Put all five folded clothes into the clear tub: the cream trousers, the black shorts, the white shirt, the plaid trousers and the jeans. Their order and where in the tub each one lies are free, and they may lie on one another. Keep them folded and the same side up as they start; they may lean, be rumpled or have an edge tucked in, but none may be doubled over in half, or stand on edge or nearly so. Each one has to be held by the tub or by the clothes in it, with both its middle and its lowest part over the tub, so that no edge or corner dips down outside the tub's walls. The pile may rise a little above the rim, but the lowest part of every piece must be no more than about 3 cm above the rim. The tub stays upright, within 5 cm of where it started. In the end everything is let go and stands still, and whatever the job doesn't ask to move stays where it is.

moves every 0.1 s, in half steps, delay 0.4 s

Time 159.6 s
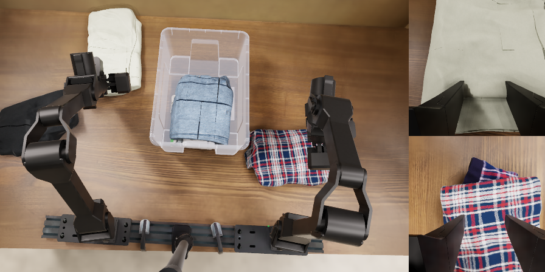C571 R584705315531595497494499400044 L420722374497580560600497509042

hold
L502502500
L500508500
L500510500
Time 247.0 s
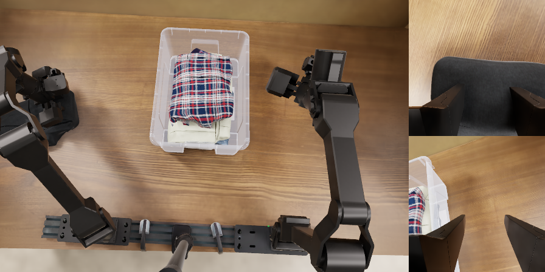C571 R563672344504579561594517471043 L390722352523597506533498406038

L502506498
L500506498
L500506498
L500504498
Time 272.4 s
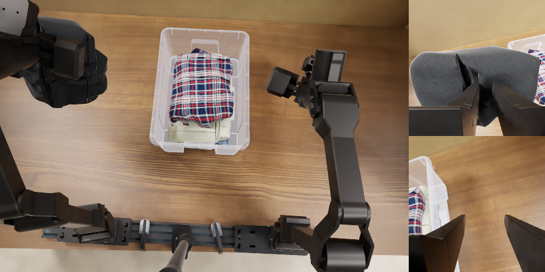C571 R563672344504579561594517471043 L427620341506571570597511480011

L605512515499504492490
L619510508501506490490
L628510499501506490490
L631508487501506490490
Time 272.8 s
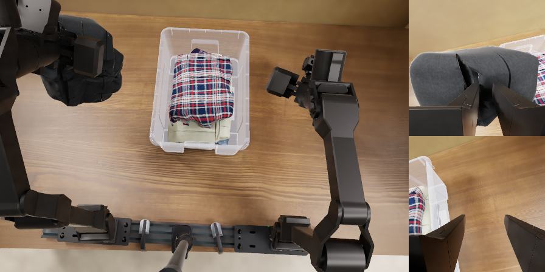C571 R563672344504579561594517471043 L438621343510571570597509477011

L631508475501506490490
L624506468503508488490
L610504463503506488490
L592502464503504490490
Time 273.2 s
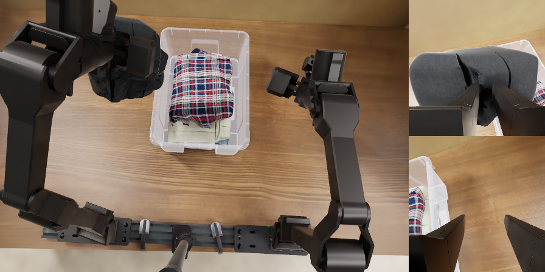C571 R563672344504579561594517471043 L462624344517570569596503473011

L568500469503504492490
L539502481
L516500493
hold
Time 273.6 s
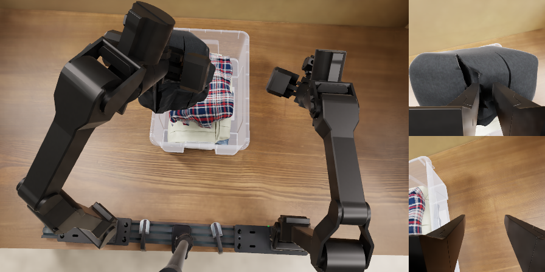C571 R563672344504579561594517471043 L486625337525567570595497469011

hold
hold
hold
hold
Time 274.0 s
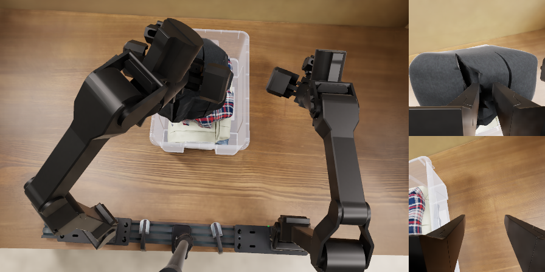C571 R563672344504579561594517471043 L493625334528566570594495467011

hold
hold
hold
hold
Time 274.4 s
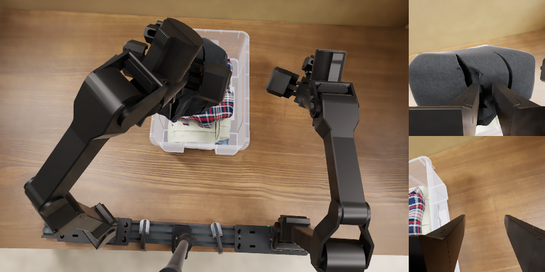C571 R563672344504579561594517471043 L493625334528566570594495467011

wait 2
L506510498494498498490
L512522495490494497490
L514528495488492495490
L516528495488492495490
L516524495488492497490
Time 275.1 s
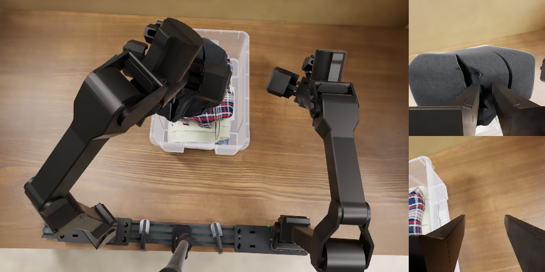C571 R563672344504579561594517471043 L493625334528566570594494468011

L512516495492494499490
L508518497492494499490
L508524499492492499490
L508530499490492501490
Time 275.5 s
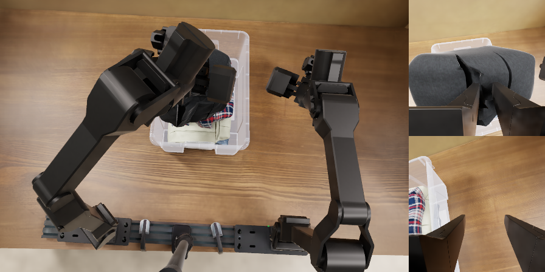C571 R563672344504579561594517471043 L496630333526571566596489474011

L508530499488492499490
L508530499488492499490
L506520500492494499490
L503516508496496502490
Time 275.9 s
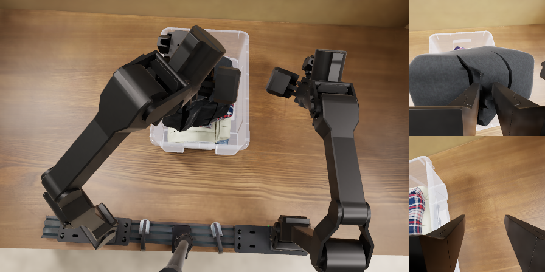C571 R563672344504579561594517471043 L498634332523574563597487479011

L499516518
L499522522498498504490
L498522524496496506490
L499520522496496506490
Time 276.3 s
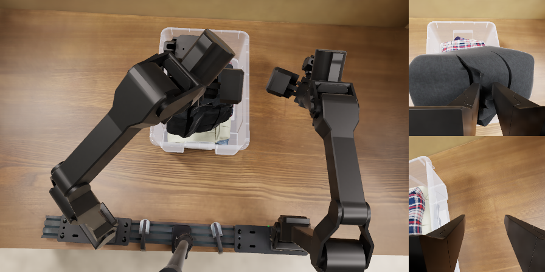C571 R563672344504579561594517471043 L499639332521578559598485485011

L499516516
L499512518
L500510524502500502490
L498512528
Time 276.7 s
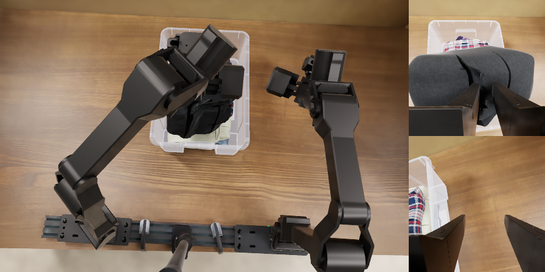C571 R563672344504579561594517471043 L499643336517580558598488487010

L498512528500498502490
L498514528500498504490
L500512528
L498512528502498502490
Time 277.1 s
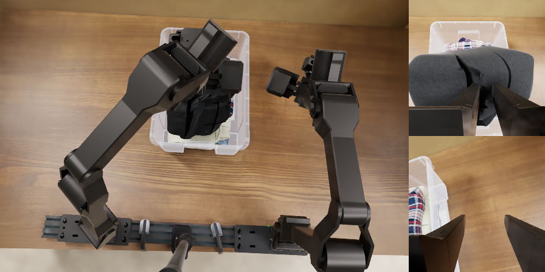C571 R563672344504579561594517471043 L499646340515580558599490488010

L499508518
L499510516
L497512522500500502491
L498514526502498502491
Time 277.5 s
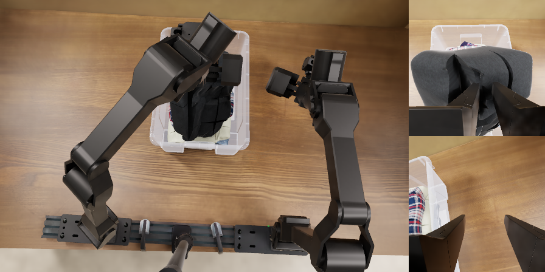C571 R563672344504579561594517471043 L498648346513580559599492489010

L498514526
L498514526
L498516528500498502491
L498516528
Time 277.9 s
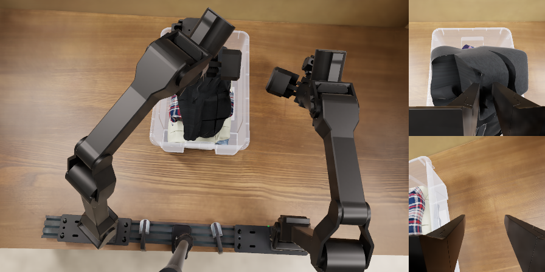C571 R563672344504579561594517471043 L498651351512579560599493490010

L500510524
L497512522502498502491
L497518522
L498522524
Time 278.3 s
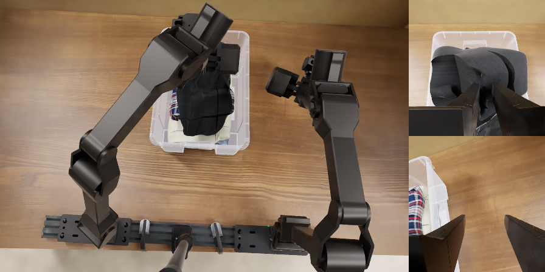C571 R563672344504579561594517471043 L498653356511579560599493491010

L498522524
L499520522500498502491
L499520522
L498520524
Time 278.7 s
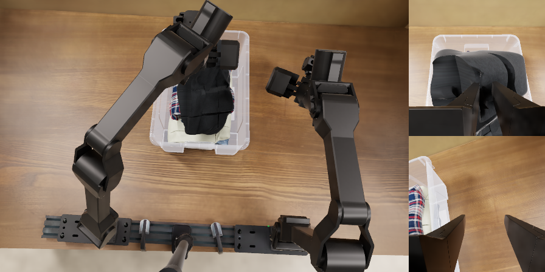C571 R563672344504579561594517471043 L497657361509578561600494492010

L497518522
L499520518498498502491
L499520520
L499520522
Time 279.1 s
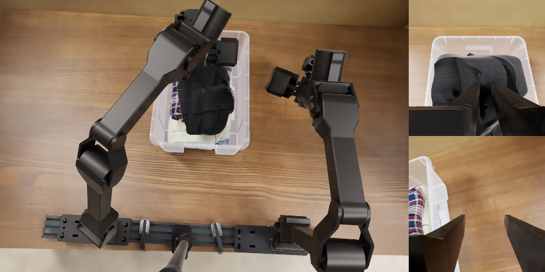C571 R563672344504579561594517471043 L497660365508578561600495493010

L497522522
L499522522500498502491
L499524520
L497522520
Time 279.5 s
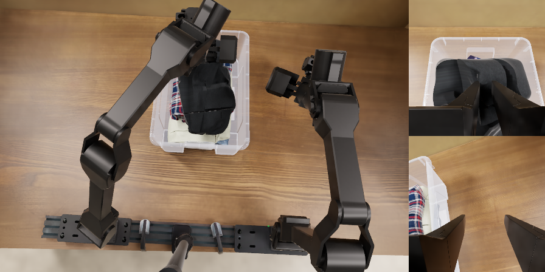C571 R563672344504579561594517471043 L497664369507579561600496494010

L497518518
L499520514498500502491
L501526514
L501528514496500500491
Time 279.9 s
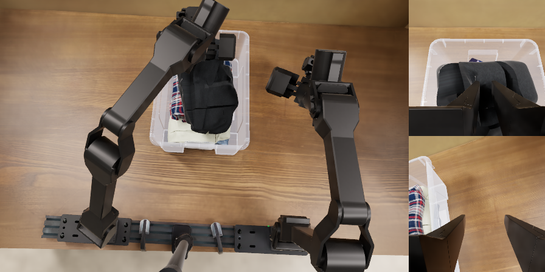C571 R563672344504579561594517471043 L497668373506579561600497495010

L499528514
L499526514496500500491
L499524512
L499522510
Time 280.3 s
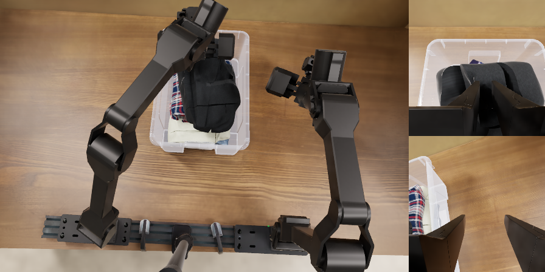C571 R563672344504579561594517471043 L496672376505579560600497495010

L498512506
L500514504496500500491
L498516506
L500518506
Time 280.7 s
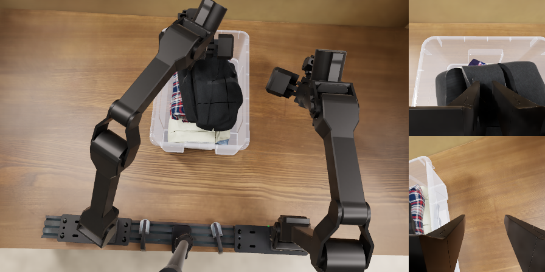C571 R563672344504579561594517471043 L496677379505581559600497496010

L500518506
L500516506498500500491
L500514504
L500510504496502500491
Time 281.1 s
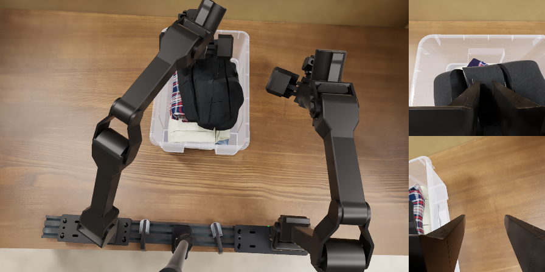C571 R563672344504579561594517471043 L496679380505581558600497496010

L500510504
L498510504
L500510502
L498510504
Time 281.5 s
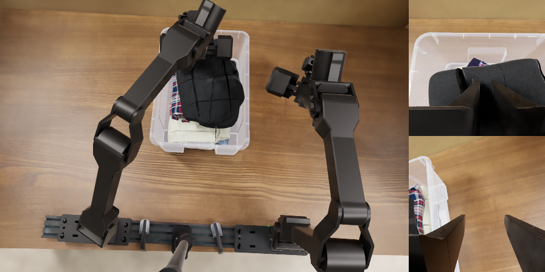C571 R563672344504579561594517471043 L496682381505582557600497496010

L500510504
L500510504
L498512504496500500491
L498512504
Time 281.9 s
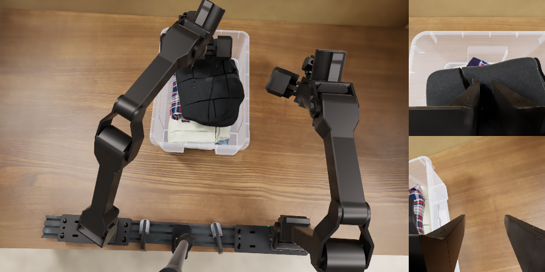C571 R563672344504579561594517471043 L496684382505583556600497495010

L500510504
L500510502
L500506502
L498506500
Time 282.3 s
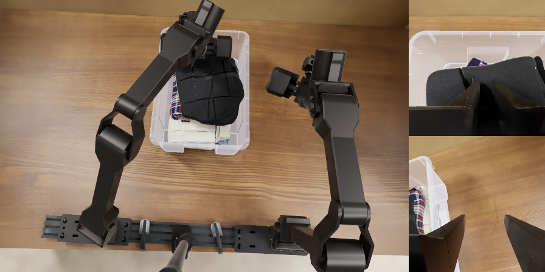C571 R563672344504579561594517471043 L496685383505583555600497495010

hold
L498504500
hold
hold
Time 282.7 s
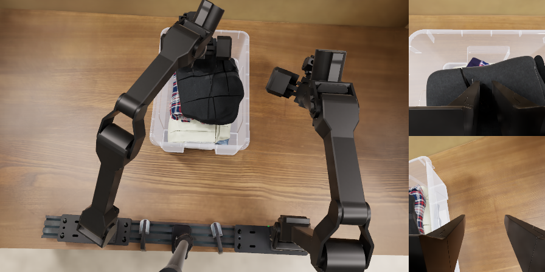C571 R563672344504579561594517471043 L496686383505583555600497495010

hold
hold
hold
hold
L502504498
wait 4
L492506507500498502491
L485514513500496506491
L485516515
L483516515
L491510509500500500531
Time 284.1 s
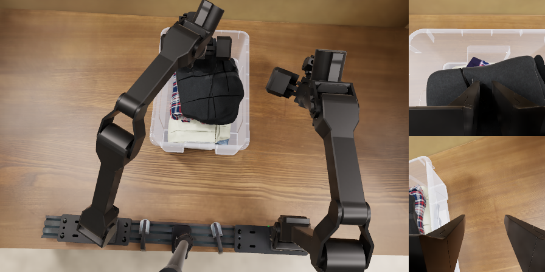C571 R563672344504579561594517471043 L496687383505583555600497496010

L498506502498500500531
L500502500498500500527
L500496500500500500505
L500496500
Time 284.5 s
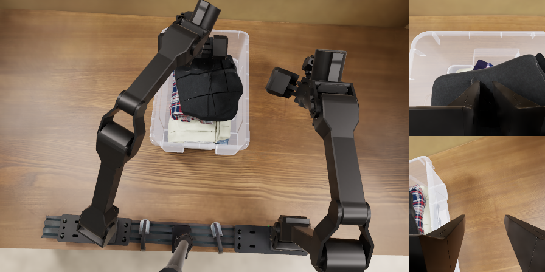C571 R563672344504579561594517471043 L493689386502583556600499497012

hold
hold
hold
hold
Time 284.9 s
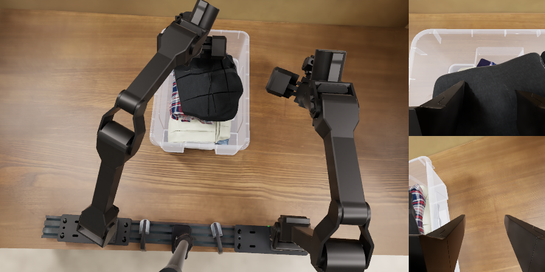C571 R563672344504579561594517471043 L492690386502584554600500497040

L500488496502500498500
L497478490
L501472488
L501472488502500500500
L499472488
L497472488502498498500
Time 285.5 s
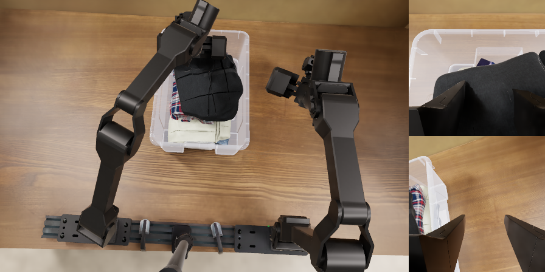C571 R563672344504579561594517471043 L492689385502584555600499497039

L501476492
L501478492504500498500
L501474492506500498500
L499472492506500498500
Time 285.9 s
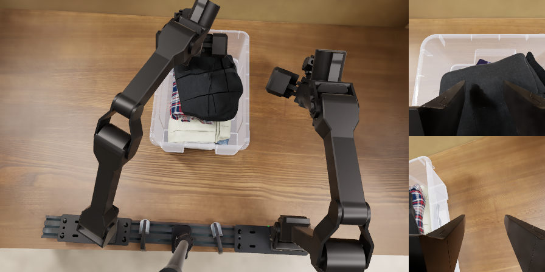C571 R563672344504579561594517471043 L493683383503583556600499497039

L497470492506500498500
L499472492506500498500
L499472490506500498500
L501472490506500496500
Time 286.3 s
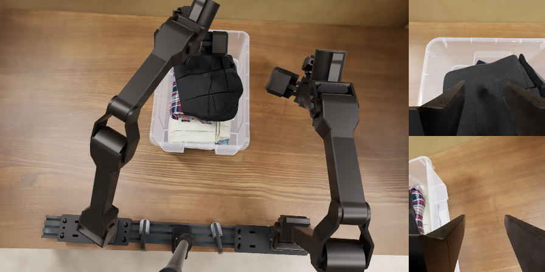C571 R563672344504579561594517471043 L493678381504581558600497497039

L500474494
L498486496
L500496498
hold
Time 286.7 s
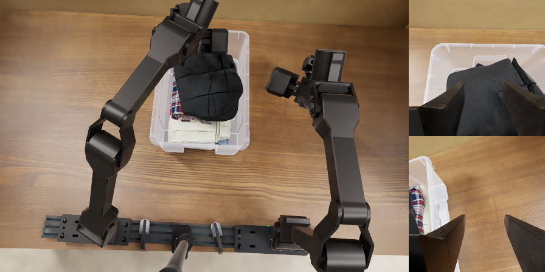C571 R563672344504579561594517471043 L493672379506579562600495496039

hold
hold
hold
hold
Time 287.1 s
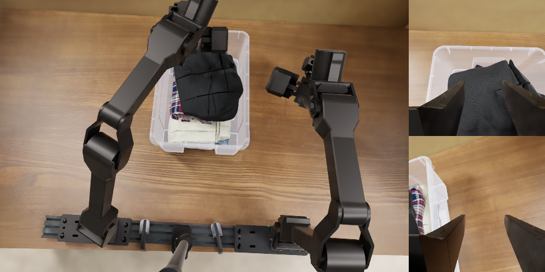C571 R563672344504579561594517471043 L493670379506578562600495496039

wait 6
L490496499
L459484493500496498500
L417474484498492496500
L384468470498490494500
L365466453498490494500
L357470435497490492500
L358478419497488492500
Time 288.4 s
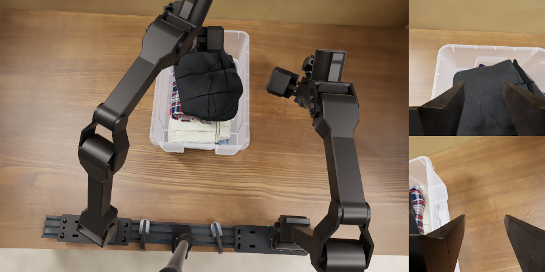C571 R563672344504579561594517471043 L485667377506579562600493500039

L372488410497488492500
L394498409499490492500
L418504417500490494500
L441508434500492496500
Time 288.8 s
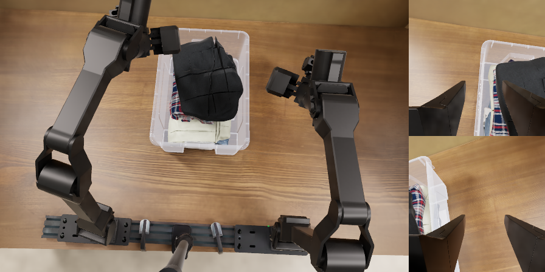C571 R563672344504579561594517471043 L460661368505579561599488507039

L467504460
L487504483
L500500496
hold
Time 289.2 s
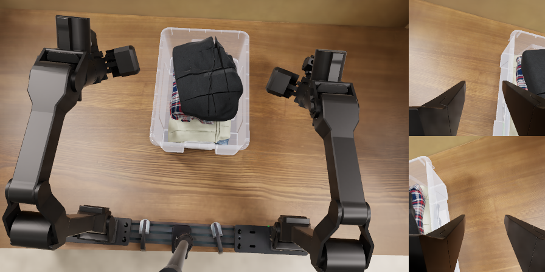C571 R563672344504579561594517471043 L439660349504579561597483515039

hold
hold
hold
hold
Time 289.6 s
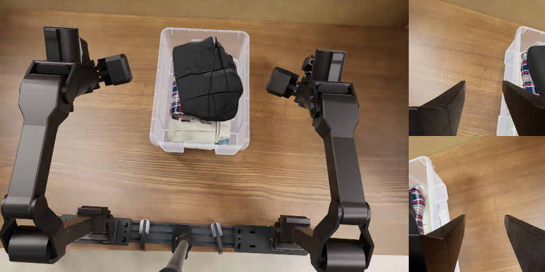C571 R563672344504579561594517471043 L437661347505579561597483515039

hold
hold
hold
hold
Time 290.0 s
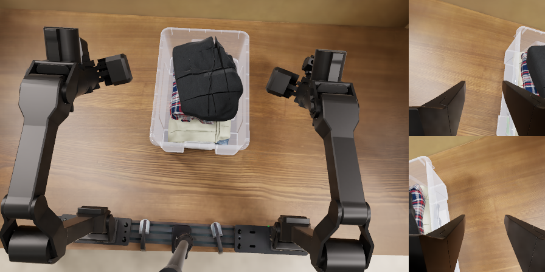C571 R563672344504579561594517471043 L437661347505579561597483515039

hold
hold
hold
hold
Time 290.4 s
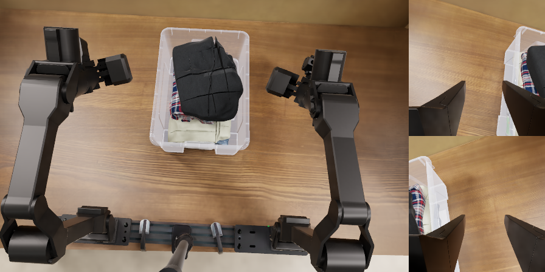C571 R563672344504579561594517471043 L437661347505579561597483515039

hold
hold
hold
hold
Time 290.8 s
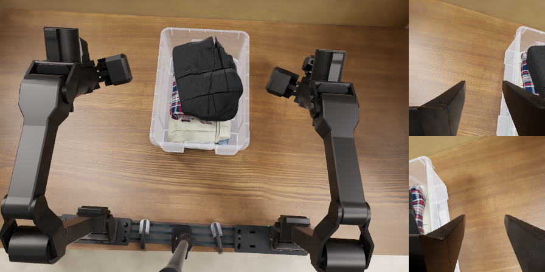C571 R563672344504579561594517471043 L437661347505579561597483515039

done
